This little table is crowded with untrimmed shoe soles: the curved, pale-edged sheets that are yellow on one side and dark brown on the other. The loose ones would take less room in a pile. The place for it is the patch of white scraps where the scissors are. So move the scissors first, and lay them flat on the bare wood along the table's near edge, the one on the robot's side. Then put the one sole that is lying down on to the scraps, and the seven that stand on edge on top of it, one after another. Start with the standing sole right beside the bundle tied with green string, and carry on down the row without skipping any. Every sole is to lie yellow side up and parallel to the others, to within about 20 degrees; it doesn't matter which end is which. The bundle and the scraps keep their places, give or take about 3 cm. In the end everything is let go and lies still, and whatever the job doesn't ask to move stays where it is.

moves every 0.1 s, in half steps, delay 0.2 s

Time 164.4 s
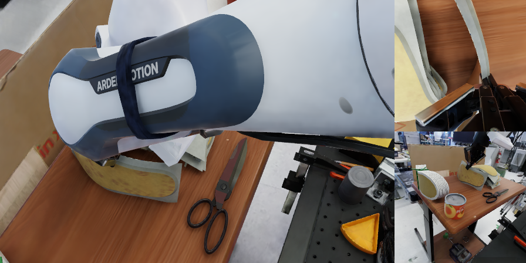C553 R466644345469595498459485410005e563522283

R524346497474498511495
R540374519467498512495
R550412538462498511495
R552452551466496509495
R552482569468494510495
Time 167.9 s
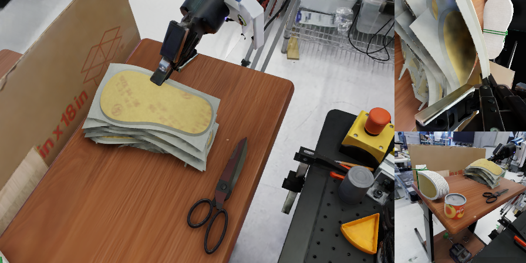C553 R482636377446543428487411457005e558539337

R501494503
R502496501
R503498499
R504498497
R504498497
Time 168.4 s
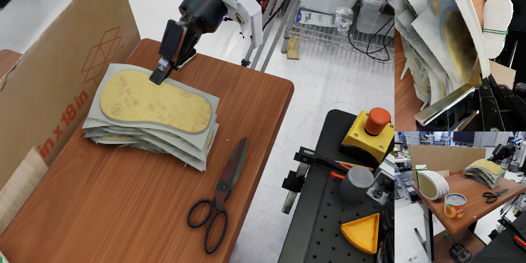C553 R482636378447543427485411457005e558540338

R502498496
R502498496
R502498496
R502498496
R502498496
R502498496
R502498496
R502498496
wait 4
R502500501500500500519
R502500501500500500519
R502502508514500496518
R504504514524500493508
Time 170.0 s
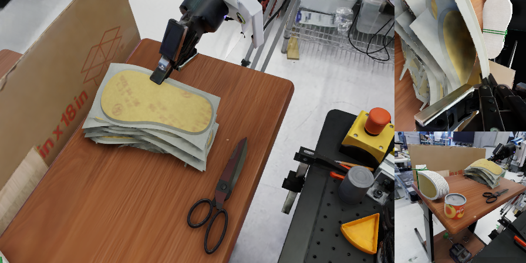C553 R482635378447543427485411458011e558539337

R506506519536500488500
R507506520544500485500
R507508520549498485500
R510508519551498484500
R513504523550498486500
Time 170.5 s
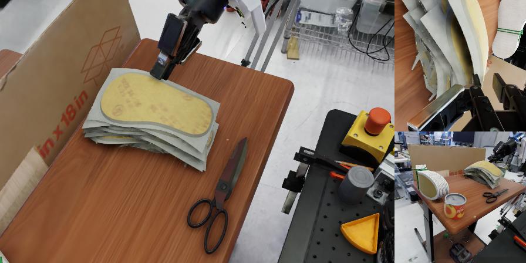C553 R483635381449557436479419445024e558535331

R516500525550498486500
R524476522549496485500
R530454516548494483500
R537418499540492481500
R541392483532492479500
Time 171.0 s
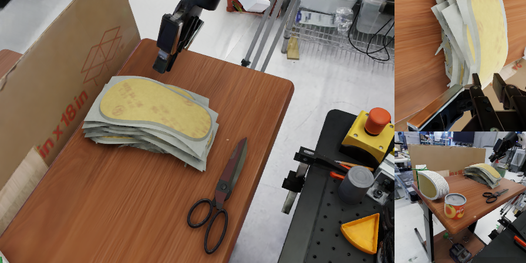C553 R485634385457579456472443423024e560526319

R541382474527494480500
R540382472523496483500
R527420478515498490500
R514456487509498496500
R506486497
